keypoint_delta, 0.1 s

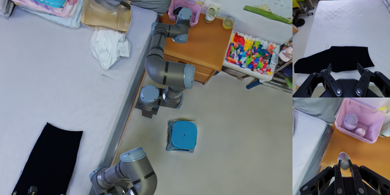R 220 1585 835, -2 98 17, 100 0 10, 30. L -587 1302 -217, -45 88 16, 34 0 94, 88. Camera 1718, 0 98 22, 100 0 0

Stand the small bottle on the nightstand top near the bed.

R498505501530499503471499497
